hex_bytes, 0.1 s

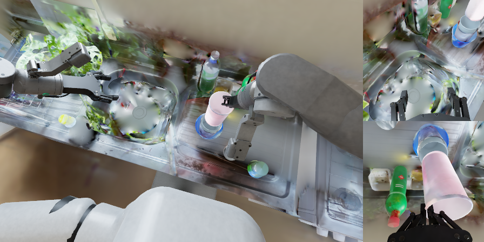R 154 485 208, 2 95 31, -99 -3 16, 3. L -225 499 275, 65 70 30, 43 0 -90, 71. Camera 923, 0 95 31, 100 0 0

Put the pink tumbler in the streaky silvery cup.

8078028207FC8007F6FFF800800800800800800000
